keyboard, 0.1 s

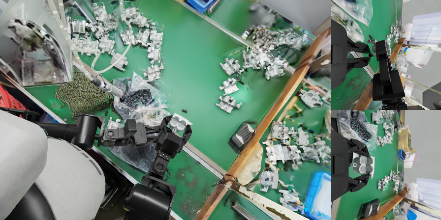R 59 763 108, 36 57 74, 89 3 -45, 66. L 23 802 59, 93 35 10, 18 -21 -96, 11. Camera 915, 0 98 20, 100 0 0

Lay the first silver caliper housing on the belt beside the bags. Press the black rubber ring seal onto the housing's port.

R> x42 L> f1 x11
